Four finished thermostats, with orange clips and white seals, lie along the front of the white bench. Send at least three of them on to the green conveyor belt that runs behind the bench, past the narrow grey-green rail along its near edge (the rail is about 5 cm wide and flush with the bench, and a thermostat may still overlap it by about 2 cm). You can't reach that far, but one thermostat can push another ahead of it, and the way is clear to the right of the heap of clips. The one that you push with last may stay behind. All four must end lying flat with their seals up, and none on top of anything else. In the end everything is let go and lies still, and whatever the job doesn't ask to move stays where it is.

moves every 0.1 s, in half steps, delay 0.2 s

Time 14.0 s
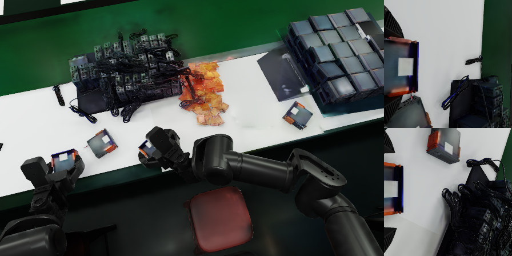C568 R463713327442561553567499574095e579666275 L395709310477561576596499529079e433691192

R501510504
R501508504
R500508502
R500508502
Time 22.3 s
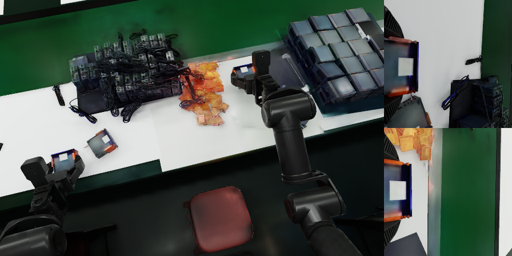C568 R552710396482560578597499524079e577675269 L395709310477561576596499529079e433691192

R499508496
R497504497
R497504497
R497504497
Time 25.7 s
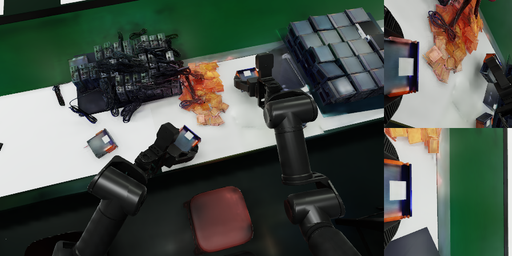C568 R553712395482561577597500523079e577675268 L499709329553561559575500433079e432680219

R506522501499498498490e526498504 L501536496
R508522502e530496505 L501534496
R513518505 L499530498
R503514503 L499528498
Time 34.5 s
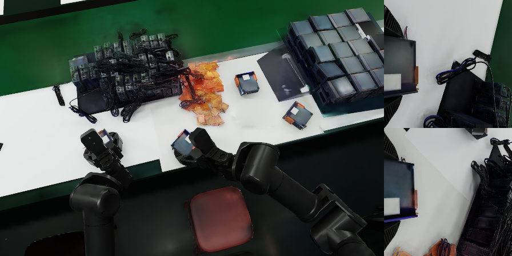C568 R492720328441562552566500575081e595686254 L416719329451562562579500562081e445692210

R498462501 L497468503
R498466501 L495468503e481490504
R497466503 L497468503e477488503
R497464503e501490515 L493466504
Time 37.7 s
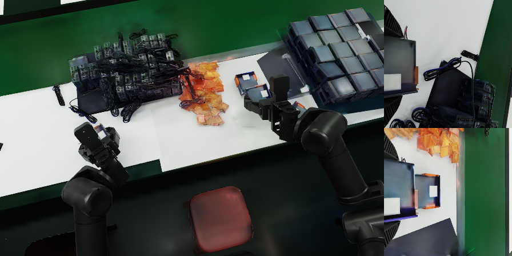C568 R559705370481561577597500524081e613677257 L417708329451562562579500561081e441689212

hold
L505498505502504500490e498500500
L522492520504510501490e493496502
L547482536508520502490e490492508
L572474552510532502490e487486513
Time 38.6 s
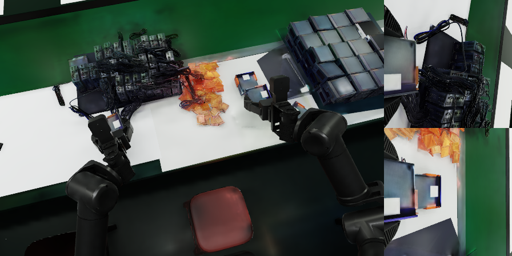C568 R559706370481561577597500524081e613677257 L436702343472554579593497535081e437685215

L644490526505560505490e475470519
L640502507502560507490e473470518
L636516489501560506490e474470514
L626528472496558507490e474470512
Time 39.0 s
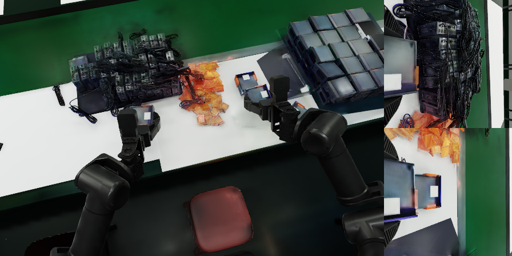C568 R559706370481561577597500524081e613677257 L465700348506550586600500493081e431679219

L611536457492554508490e474470512
L593540446490550506490e477472509
L573542443488546505490e478474505
L555542443488538505490e483478504
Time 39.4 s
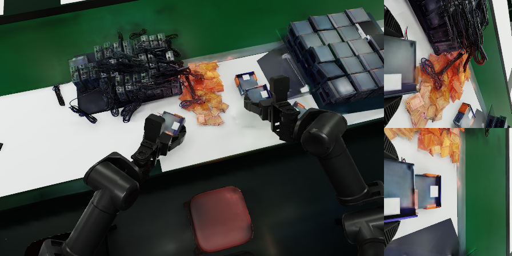C568 R559706370481561577597500524081e613677257 L489707340537555575589502454081e426674221

L541536450491530504490e485482503
L528528459493522502490e489486502
L516516475495514503490e493492502
L507504489498506501490e498496501
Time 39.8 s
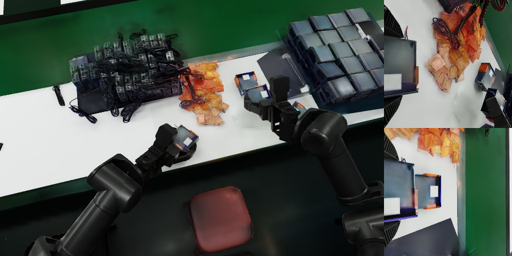C568 R559706370481561577597500524081e613677257 L497715330551561561577500436081e423670221

L503500497
L503500497
hold
L504500499
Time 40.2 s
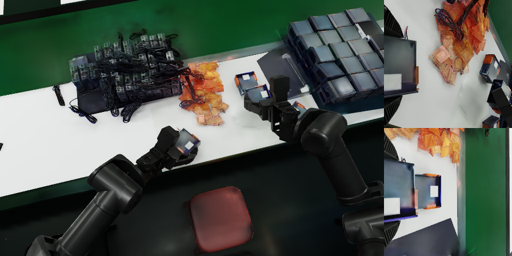C568 R559706370481561577597500524081e613677257 L498716329552562559575500434081e423669222

L504500499
hold
R500512502 L502504499
R501524504 L502506499
R501534502 L502510499
R501534502 L502510499
R500526502 L502510499
R500526502 L502510500
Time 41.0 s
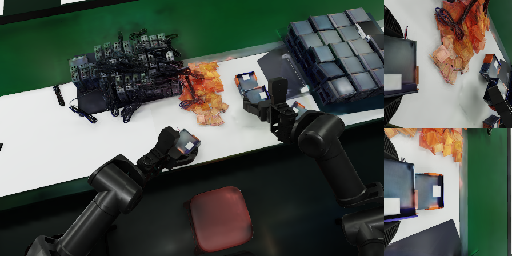C568 R559710371481561577597500524081e613678256 L498717329552562559575500434081e423669221

R497528503 L502510500
R499532504 L502512499
R500534502 L502512499
R500526502 L502510499
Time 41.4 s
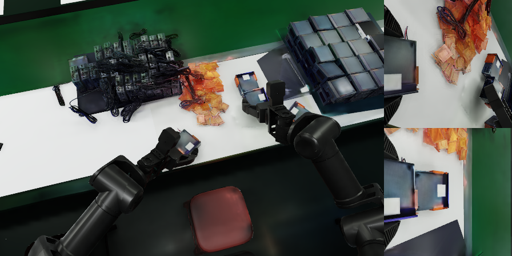C568 R559715372481561577597500524081e613679256 L498718329552562559575500434081e423670221

R495514511 L500506500
R492504523
R493498531
R493498531
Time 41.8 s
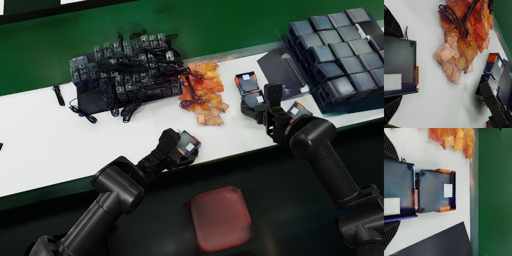C568 R559719374481562577597500524081e611679257 L498719329552562559575500434081e423670221

R493498531
R491498531
R491496531
R493498521
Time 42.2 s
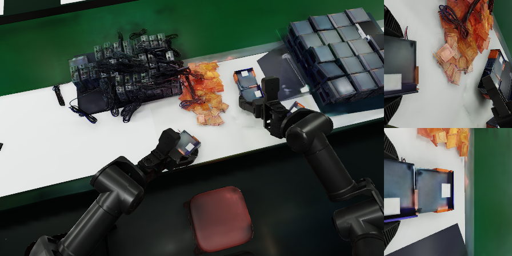C568 R557719380481561577597500524081e608677261 L498719329552562559575500434081e423670221

R494498523
R494498527
R493498531
R493498531
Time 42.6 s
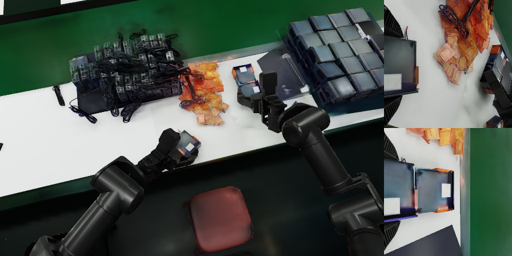C568 R556719384481562577597500524081e604675264 L498719329552562559575500434081e423670221

R491498529
R492496527
R492496525
R495498521
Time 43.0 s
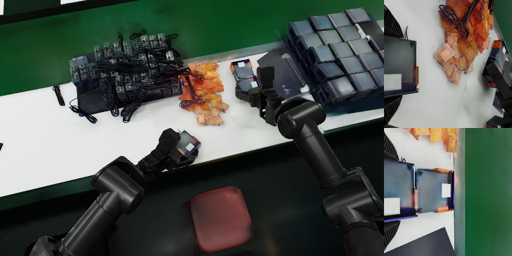C568 R555719390481561577597500524081e600672268 L498719329552562559575500434081e423670221

R496498516
R498498508500500498515 L500500500500500498514
R497498503500500498515 L500500500500500498514
R498486501500500500512 L498490500500500500512
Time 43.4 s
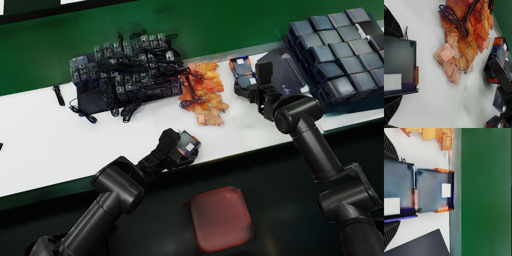C568 R554719393482561577597500524081e597670270 L499719329553561559575500433081e423670221

R498478500500500500507 L498478500500500500507
R500470500 L498468500
R502468500 L497466503
R502468500 L497466503
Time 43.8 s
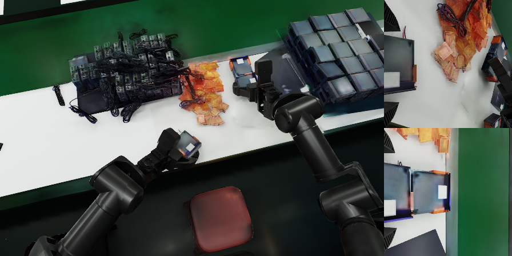C568 R554716393481561577597499524095e598669271 L499716328553561559574499433094e423670221

R501472502 L498470501
R501484502 L496482501
R502496500 L496494501
hold
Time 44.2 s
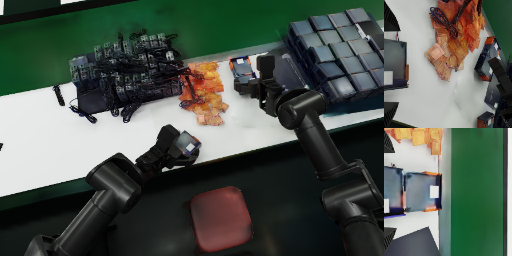C568 R554711393481561577597499524095e598668272 L499711328553561559574499433094e422668222

hold
hold
hold
L494498499500500502500e496494501
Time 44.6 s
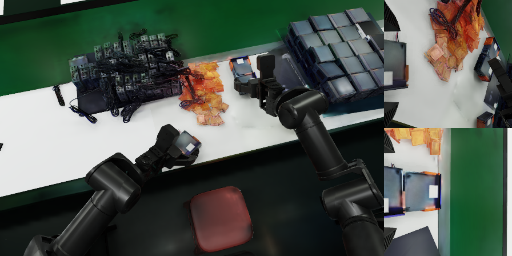C568 R554711393481561577597499524095e599668272 L499711328553561559575500433094e421667222

L481490493503500505500e481480495
L464482485508500510500e459462482
L447478473511500513500e443444470
L434474458511498513500e433430455
L421476444507494512500e430420438
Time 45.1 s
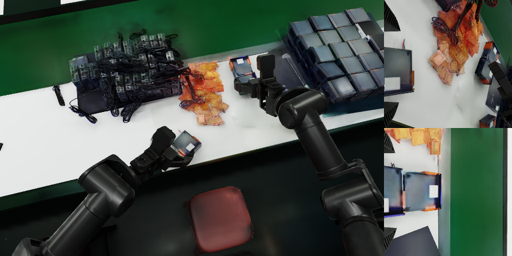C568 R554711393481561577597499524095e599668272 L492707326549561562575507434094e414660217

L413474432504490507500e434416423
L407474422503482503500e442416406
L406474418502476499500e455422395
L416474414500472492500e469434390
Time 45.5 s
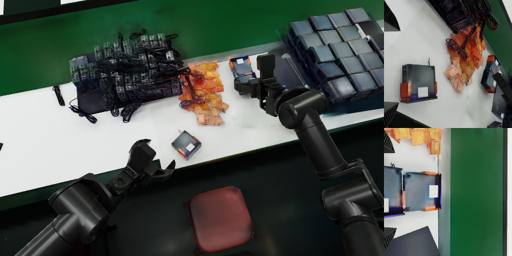C568 R554711393481561577597499524095e599668272 L473702313540560569580514442094e402645203

L427472419499470487500e481448389
L441472428499470485500e494462398
L457474440500472484500e502474412
L471480456499478485500e506484433
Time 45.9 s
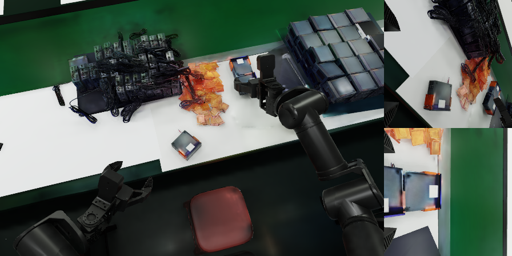C568 R554711393481561577597499524095e599668272 L457696297528558576592507461094e397634182

L484490473500486492500e505492460
L495498488501494496500e502498484
hold
hold
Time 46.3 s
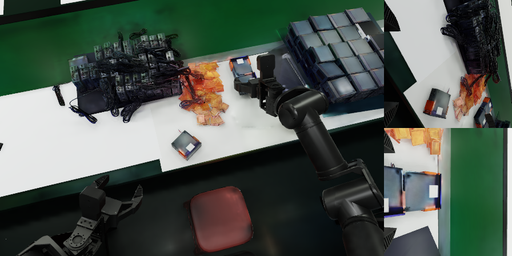C568 R554711393481561577597499524095e599668272 L452693291523556579596500471094e397631172

hold
hold
R483496494500498500500e500502498
R440484475504488499500e503504497
R380472445509474498500e506508493
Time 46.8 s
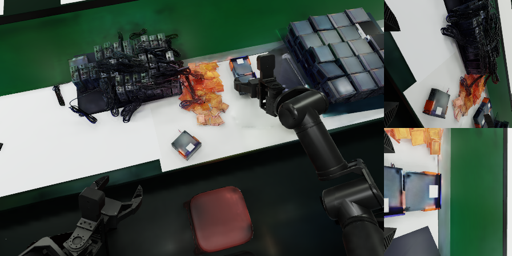C568 R553711393481561577597500524095e599668271 L452693291524556580596500472094e397631171

R330476402509460498500e509512490
R304492355505452497500e511514486
R306506314500450498500e512514484
R323520287496448499500e514516485
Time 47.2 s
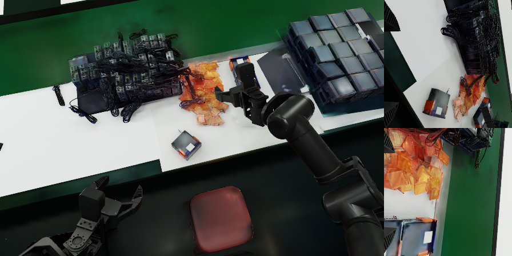C568 R523705375464558573589497546095e600670270 L452693291524556580596500472094e397631171

R358528285494452499500e514514485
R400528316492462498500e511510488
R445520378494476499500e506508491
R480510448498490500500e505504495
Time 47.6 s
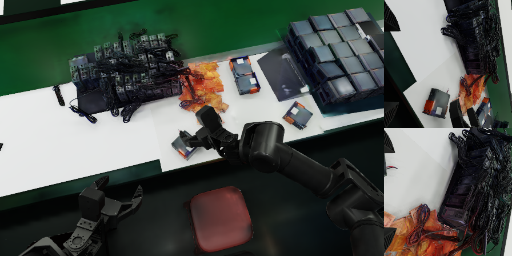C568 R494709334443561556569499572095e602672268 L452693291524556580596500472094e397631171

R497506487
hold
hold
R497502497
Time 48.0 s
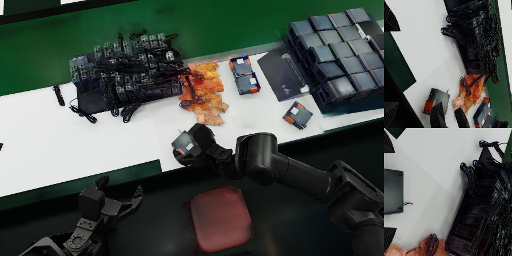C568 R491710328441561553566500575095e603673267 L452693291524556580596500472094e397631171

R497502497
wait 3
R500512500
R502522500
R502528499
R504528499
R504524501500502500500
R504522501
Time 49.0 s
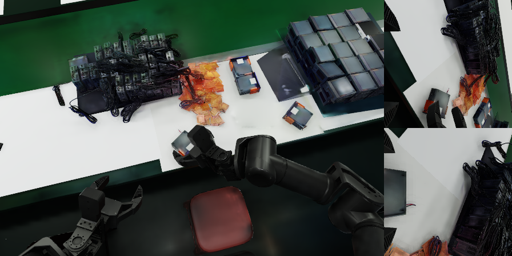C568 R491714328441561553566500575095e603673266 L452693291524556580596500472094e397631171

R502520500
R502518500
R502518500
R502512499
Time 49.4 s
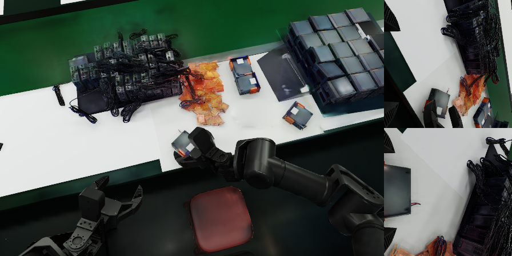C568 R491718329441561553567499574095e603674265 L452693291524556580596500472094e397631171

R500506498
hold
R500502500498502500467
R500502500498502500467
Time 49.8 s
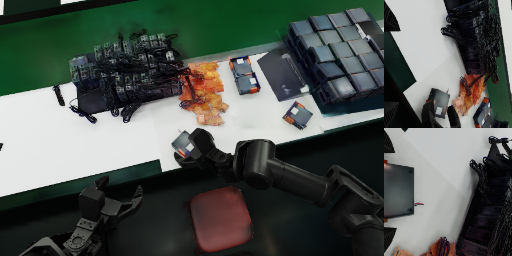C568 R492719328441561553567500574095e603675265 L452693291524556580596500472094e397631171

R502502500500500500471
R502502500500500500484
R502500500500500500483
R502500500500500500483
